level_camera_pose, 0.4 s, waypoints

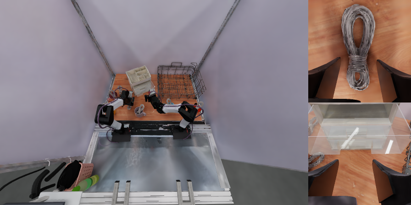R -47 762 496, -45 10 89, 89 0 45, 61. L -262 912 464, 11 87 48, 97 0 -22, 66. Camera 936, 2 88 47, 100 -2 0
R488691374455510589589500545061 L435728366511587548597500478066

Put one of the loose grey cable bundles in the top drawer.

L434730365511587548598500478026
